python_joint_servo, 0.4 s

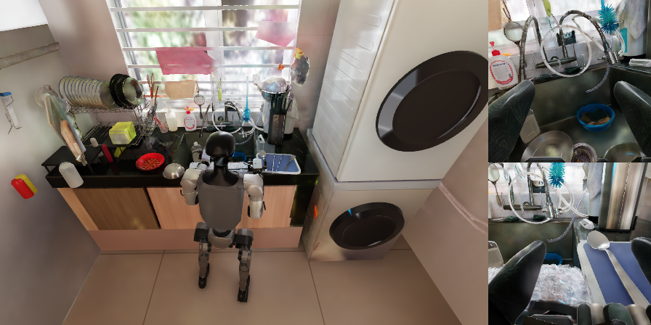R joints -4 -3 1 -9 0 0 3, 367 -134 70, 98 7 16, 7 -100 4, 78. L joints -14 9 2 5 2 -7 -5, 414 156 85, 97 -13 20, -9 -97 -21, 78. Camera -713 -182 886, 79 9 -61, 12 -99 0
right.servo_j([-0.068, -0.053, 0.011, -0.157, 0.003, -0.001, 0.044])
right.gripper.move(0.078)
left.servo_j([-0.249, 0.152, 0.038, 0.084, 0.031, -0.120, -0.083])
left.gripper.move(0.078)

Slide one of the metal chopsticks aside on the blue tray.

right.servo_j([-0.038, -0.093, -0.090, -0.555, 0.071, 0.525, 0.032])
right.gripper.move(0.025)
left.servo_j([-0.074, 0.157, 0.050, -0.298, 0.103, 0.149, 0.010])
left.gripper.move(0.032)
